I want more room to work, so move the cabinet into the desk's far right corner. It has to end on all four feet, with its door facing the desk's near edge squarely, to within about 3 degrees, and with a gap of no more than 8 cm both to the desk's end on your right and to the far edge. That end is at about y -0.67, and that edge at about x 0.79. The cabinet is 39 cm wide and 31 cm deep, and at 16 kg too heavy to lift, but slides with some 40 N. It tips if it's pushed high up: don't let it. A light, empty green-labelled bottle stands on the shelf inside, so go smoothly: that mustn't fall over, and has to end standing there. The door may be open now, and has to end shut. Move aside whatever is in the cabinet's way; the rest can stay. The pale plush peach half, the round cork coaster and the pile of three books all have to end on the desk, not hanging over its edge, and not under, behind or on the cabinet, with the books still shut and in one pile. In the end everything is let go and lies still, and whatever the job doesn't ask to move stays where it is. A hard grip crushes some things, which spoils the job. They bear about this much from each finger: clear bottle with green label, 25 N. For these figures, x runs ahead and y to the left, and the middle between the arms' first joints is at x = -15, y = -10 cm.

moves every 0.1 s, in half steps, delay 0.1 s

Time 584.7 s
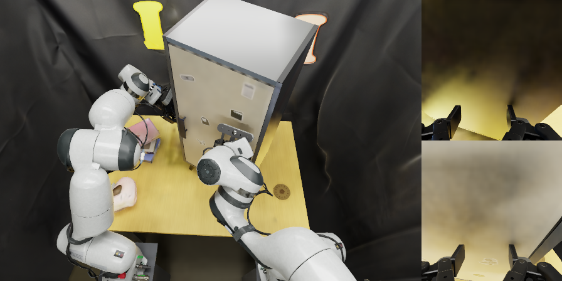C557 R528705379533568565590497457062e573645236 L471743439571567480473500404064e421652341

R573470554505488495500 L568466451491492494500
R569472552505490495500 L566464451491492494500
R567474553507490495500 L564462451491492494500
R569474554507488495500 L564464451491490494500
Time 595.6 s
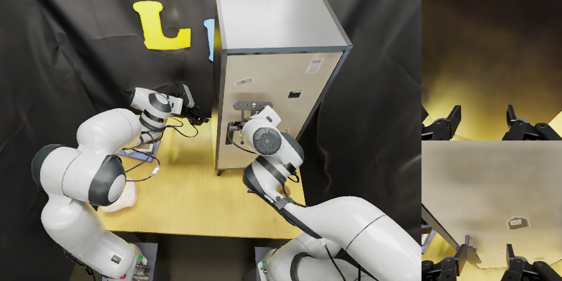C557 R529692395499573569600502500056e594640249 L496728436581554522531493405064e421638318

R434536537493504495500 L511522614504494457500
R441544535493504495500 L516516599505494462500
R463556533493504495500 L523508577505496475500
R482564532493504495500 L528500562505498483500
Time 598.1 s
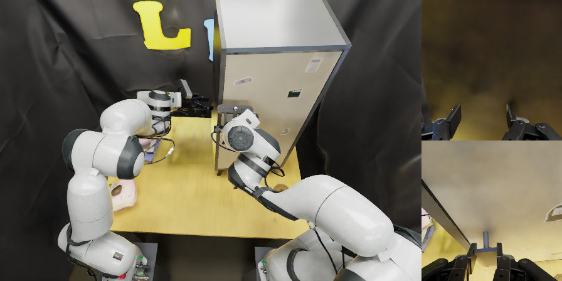C557 R520706400501576565600502496030e584635261 L502732456590535526532487406064e426649336

R533518524497504494490 L518486497
R540516529495506495490 L522480496
R549516532495508493490 L528476497
R555516534495510493490 L532472496
R562516537493512493490 L538468497499502496500
R564518537492512491490 L540468495
R570522538492512491490 L544468494499504494500
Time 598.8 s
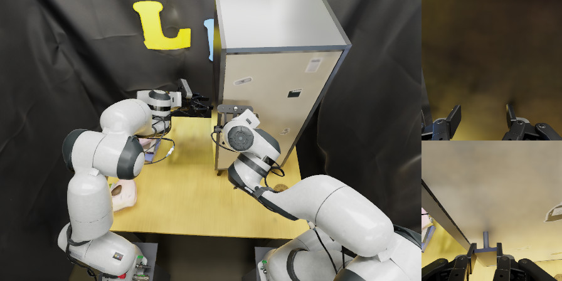C557 R520706400501576565600502496030e584635261 L502732456590535527533488406064e426649336

R578526538492514489490 L547464491497504494500
R585528541492514489490 L553462490497504494500
R593532542492516487490 L557462491497504493500
R600534544492518487490 L561460491497504493500
R606538545489518486490 L565462488496506491500
R613540548489520486490e483492528 L569460487496506491500
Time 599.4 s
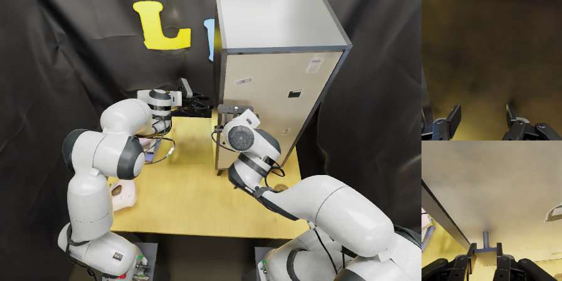C557 R520706400501576565600502496030e584635261 L503731457590535527533489406064e427649336

R619542549489520484490 L573460486496506491500
R621546549489520484490e481490530 L573462486496506491500
R624546552489520484490 L575464490496506491500
R626542554489520484490 L578468492496506491500
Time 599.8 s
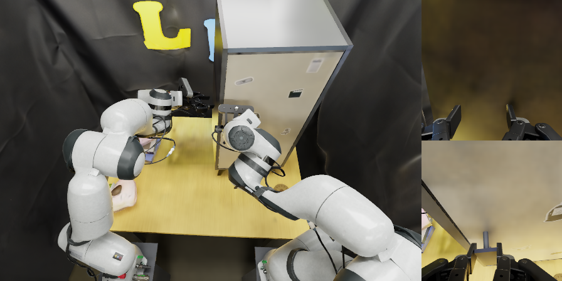C557 R521706400501576564600502495030e584635261 L503730457590535527533489406064e427649336

R626544554489520484490e480490532 L575470490496506489500
R624544554489520484490 L575470490496506489500
R626544554489520484490e480490534 L578472492494506491500
R626546554489520484490 L578472492494506491500
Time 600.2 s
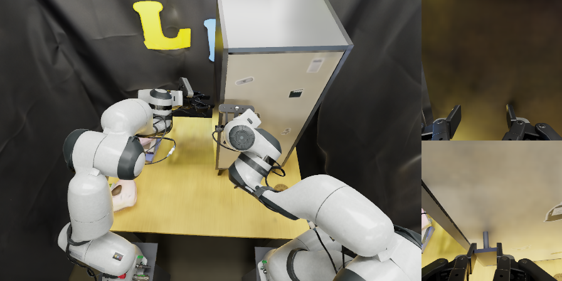C557 R521706400502576564600502495030e584635261 L504730457590535527533489406064e427650336

R626548554489520484490 L578474494494506491500
R628550555489520484490e478490537 L580476495494506491500
R628550553489520484490 L580474495494506489500e518514511
R626552554489520484490 L580470495494506489500
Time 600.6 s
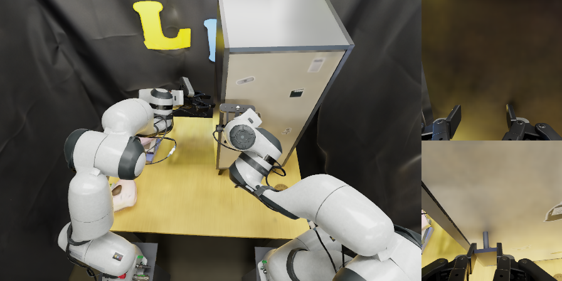C557 R522706401502576565600502494030e584634261 L505730458590534527533490406064e427650336

R624550552489520484490e480490536 L576468492492506491500
R629546559489520484490 L580466495492506491500
R629544559489520484490e481488540 L578468494492506491500
R627544558489520484490 L578468494492506491500
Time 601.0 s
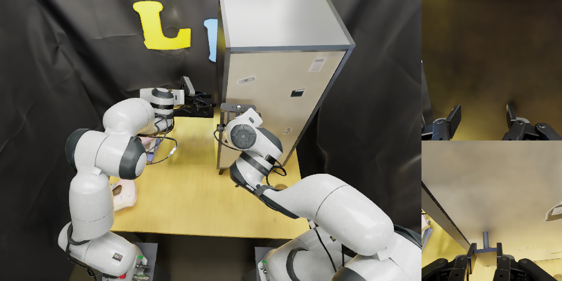C557 R523706402502576565600502494030e584634261 L506729459590534527533490406064e428651337

R622544555489518484490 L574470492494506491500
R618542553489518484490e481490538 L567476490494506491500
R622542557489518484490 L572476493492506491500
R627542560489518484490 L577478496492506491500
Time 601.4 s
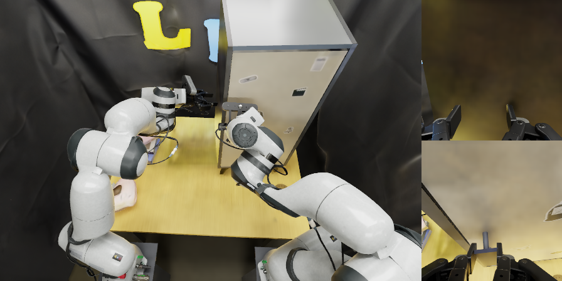C557 R525706403503576565600502493030e584634262 L507729460590534527532490406064e428651337

R625538560489518484490 L575476496492506491500
R622540557489518484490 L570476493492506491500
R627540562489518484490e478488545 L575474496492506491500
R628538564489518484490 L575474496492506491500
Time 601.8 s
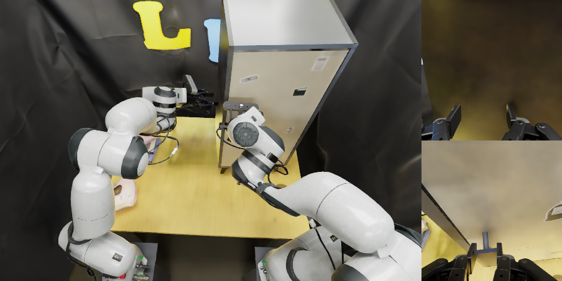C557 R526706403503576565600503493030e584634262 L509728460590534527532489406064e429652338

R625538560489518484490 L572472495493506493500
R625538562489518484490 L573474497495506493500
R625536562489518484490e478488545 L572476495493506493500
R623536560488516482490 L570478495493506493500
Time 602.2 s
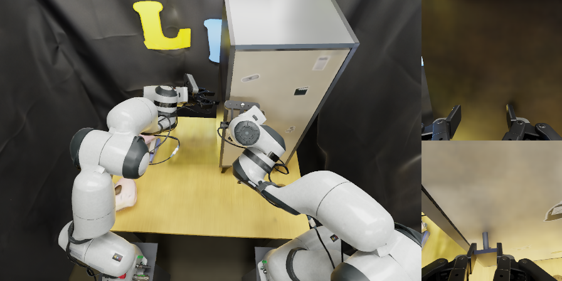C557 R527706404503576564600503492030e584634262 L510728461590533527532489406064e429652339

R628534566488518482490e478488547 L575476496493506493500
R625536562488516482490 L572476495493506493500
R623540559489516484490 L570478493493506493500
R618542553489516484490 L565482490493506493500
